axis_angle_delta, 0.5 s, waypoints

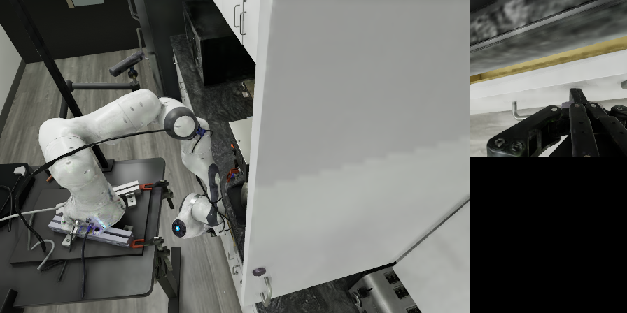R 415 93 -83, 44 46 -77, 11 -88 -46, 0. Camera 438 -577 1162, 5 66 -75, 100 -8 0

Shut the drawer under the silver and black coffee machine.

position: 3.0 0.9 0.6; rotation: 0.45 -0.87 0.19 6.5
